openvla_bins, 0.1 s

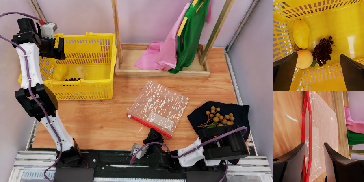R 68 204 931, -48 -57 67, 22 -81 -54, 35. L -403 -179 953, 15 -13 98, 98 17 -13, 83. Camera 971, -1 -51 -86

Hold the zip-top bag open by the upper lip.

130 128 133 128 127 129 102 127 130 132 126 120 130 238
